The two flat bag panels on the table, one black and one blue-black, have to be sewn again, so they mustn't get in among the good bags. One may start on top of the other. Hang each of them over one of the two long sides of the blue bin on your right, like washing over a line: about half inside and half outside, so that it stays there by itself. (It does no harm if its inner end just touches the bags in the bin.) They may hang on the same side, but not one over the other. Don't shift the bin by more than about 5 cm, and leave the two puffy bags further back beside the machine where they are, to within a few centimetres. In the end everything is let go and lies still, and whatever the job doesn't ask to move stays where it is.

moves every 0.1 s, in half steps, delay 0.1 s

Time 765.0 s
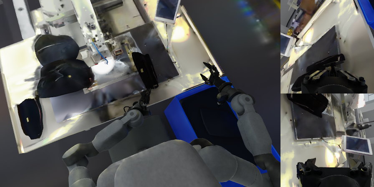C577 R596754351457544579495411546089e634693201 L521787327538553576521575437009e423737218

L502516501e521516481
L502514501496498499492
L504514499496500501492
L510510503496500501492
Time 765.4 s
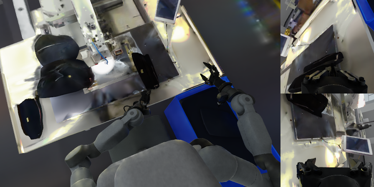C577 R596754351457544579495411546089e634693201 L521789327538555574521573435009e426739216

L510512503496500501492e525512495
L508508502e524514489
L508510502496500499492
L511510504496500501492
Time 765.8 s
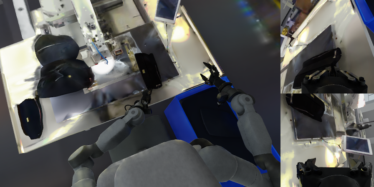C577 R596754351457544579495411546089e634693201 L523791328539557573520572433009e429740215

L513508504
L509506505497500501492e525510495
L505510504e526512491
L511510504496500499492
